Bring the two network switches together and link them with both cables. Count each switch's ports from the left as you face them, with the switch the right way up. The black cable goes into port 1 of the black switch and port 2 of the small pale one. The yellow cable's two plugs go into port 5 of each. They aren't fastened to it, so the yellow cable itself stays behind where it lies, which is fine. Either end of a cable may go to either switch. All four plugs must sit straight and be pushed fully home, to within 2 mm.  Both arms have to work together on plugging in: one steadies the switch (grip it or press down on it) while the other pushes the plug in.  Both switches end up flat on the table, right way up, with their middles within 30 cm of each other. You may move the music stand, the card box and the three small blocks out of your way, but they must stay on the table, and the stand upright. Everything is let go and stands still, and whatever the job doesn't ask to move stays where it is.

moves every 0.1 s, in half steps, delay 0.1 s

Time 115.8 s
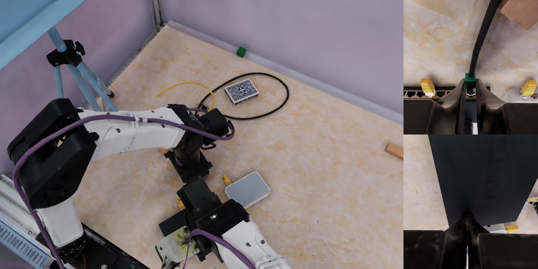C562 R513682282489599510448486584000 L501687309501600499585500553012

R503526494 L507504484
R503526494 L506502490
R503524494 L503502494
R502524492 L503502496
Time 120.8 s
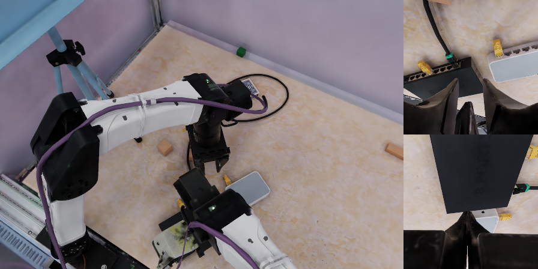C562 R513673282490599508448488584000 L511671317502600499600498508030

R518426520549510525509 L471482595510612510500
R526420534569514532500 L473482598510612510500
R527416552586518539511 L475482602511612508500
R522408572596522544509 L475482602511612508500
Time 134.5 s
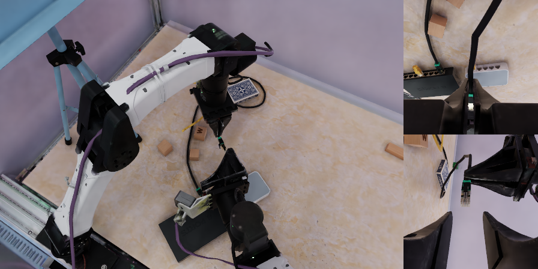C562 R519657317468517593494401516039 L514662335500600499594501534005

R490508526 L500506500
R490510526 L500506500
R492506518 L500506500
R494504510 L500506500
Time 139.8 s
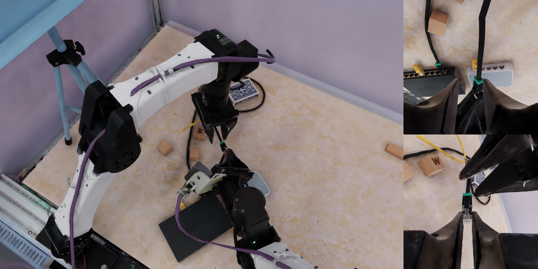C562 R519664322465516593566434536011 L514665331496600495594505533030

R490460499473510644490 L513478481505496493500
R490458499479508629490 L510474490507496492500
R492460498488506592490 L506474494505496493500
R491466496495502560490 L505478497505496493500
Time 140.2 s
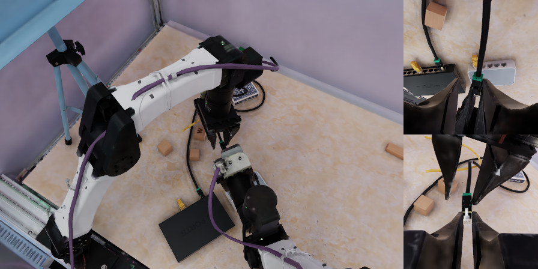C562 R519663323466508594593487535011 L516665330497600496594505533030

R490472494501500534490 L503480496503498494500
R493476495504498519490 L503480496503498494500
R494480494504498511490 L505480497503498494500
R495480496505498509490 L506484499504498495500
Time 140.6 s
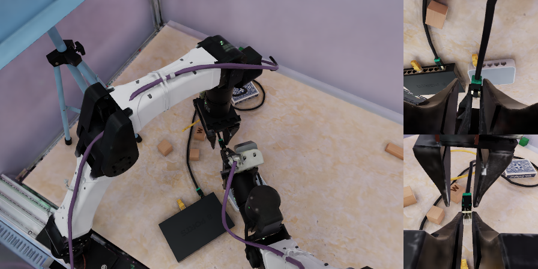C562 R519662323466506594594499534011 L515664329498600497594503534030

R495482496506498506490 L506492499
R496482497505498504490 L503502498
R496484497 L503504501
R497488499 L499504503
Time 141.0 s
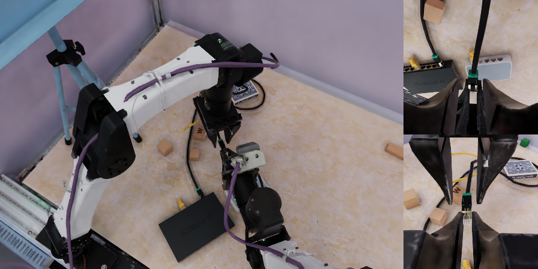C562 R519661322466504594594501534011 L516662329499600498594501534030

R497490499 L498504501
R497496499
hold
L498504501
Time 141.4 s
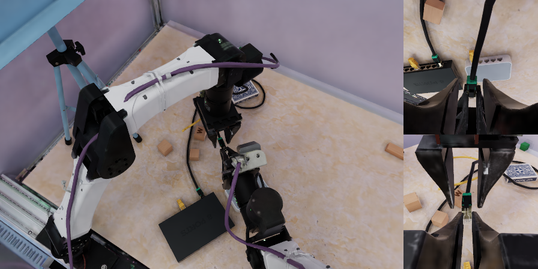C562 R518659322465503594594501535011 L516662329499600498594501534030

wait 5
L501506502495500498500
L503506501491500496500
L504506500491500496500
L505506497492502498500
L504508500493502499490
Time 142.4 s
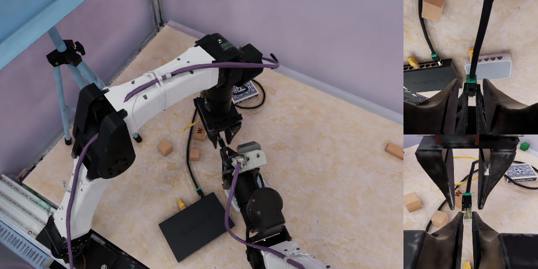C562 R518659322465503594594501535011 L517662328500600497594501534030

L503508501495502498490
L501508502496502500493
L501506502
L499502503
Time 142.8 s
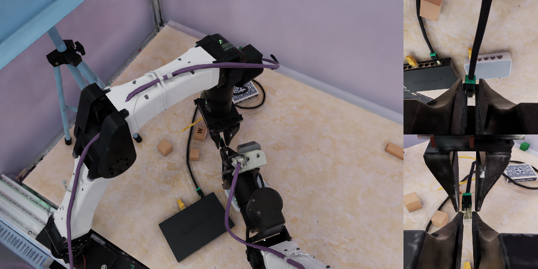C562 R518659322465503594594501535011 L517663328501600495594501534020

hold
L497498499498500501480
L496496497498500501480
L499498498500500500487
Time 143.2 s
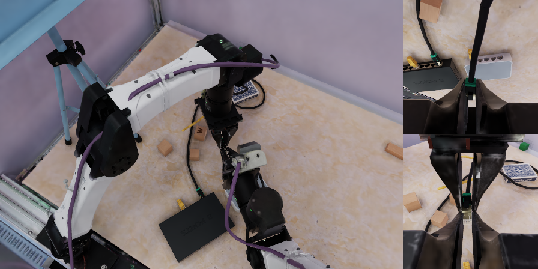C562 R519659322465503594594501535011 L517663328500600495594502533012

L500498500500500500489
L500498500500498500489
L500498500500498500489
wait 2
R501502502500500500514
R501502502500500500513
R500502500500500500512
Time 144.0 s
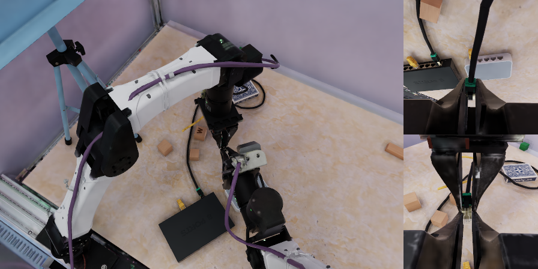C562 R519659322465503594594501535022 L517663328500600494594502533012

hold
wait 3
R505500488
R510502474
R516502459
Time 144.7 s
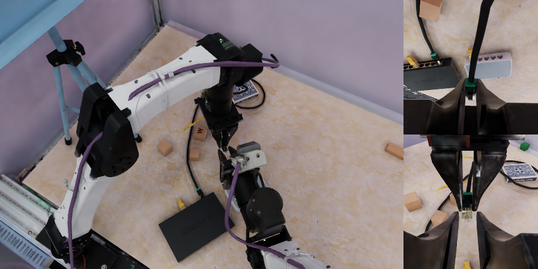C562 R519660321465504594594501535023 L517663328500600494594502534012

R518492451
R514474467508500502500
R507468484511500503500
R503470496511500503500
